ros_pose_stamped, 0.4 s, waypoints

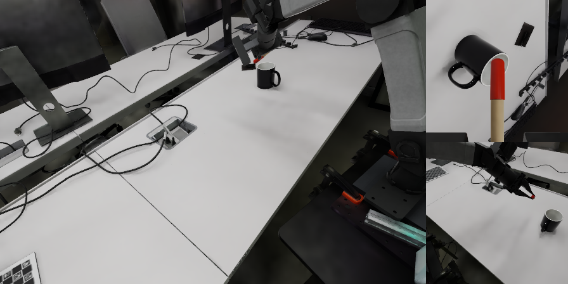R 529 -157 234, 56 -50 -66, 72 -11 69, 10. Camera -26 458 527, 66 -34 -67, -57 -81 -14
pose: {position: {x: 0.5287, y: -0.1569, z: 0.2340}, orientation: {x: 0.739, y: 0.532, z: 0.087, w: 0.404}}
gripper: {position: 0.0097}

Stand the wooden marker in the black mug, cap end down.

pose: {position: {x: 0.5851, y: -0.2386, z: 0.2243}, orientation: {x: 0.642, y: 0.637, z: -0.091, w: 0.417}}
gripper: {position: 0.0000}
